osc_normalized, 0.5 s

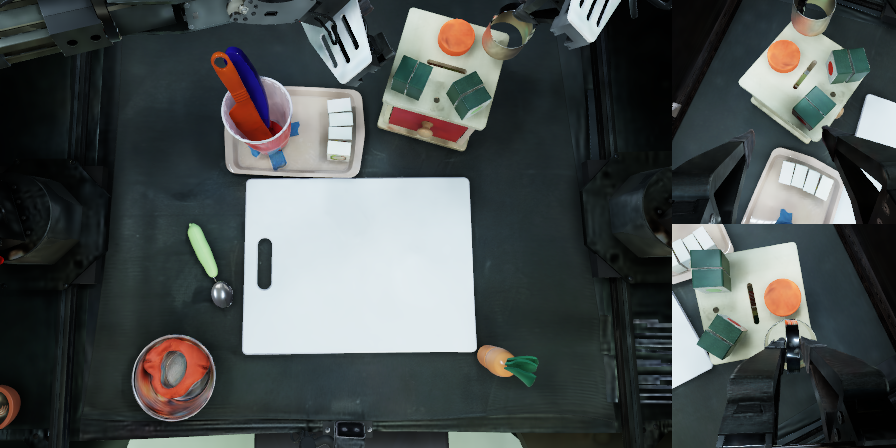R 227 -213 223, 23 44 -87, 90 -44 1, 11. L 200 -35 218, 25 -64 -73, -93 -38 1, 56. Camera -99 17 713, 14 0 -99, -1 -100 0

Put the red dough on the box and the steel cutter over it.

[0.042, 0.113, -0.002, -0.006, 0.009, 0.003, 1.00, -0.010, -0.002, 0.001, -0.003, 0.000, -0.006, -0.86]
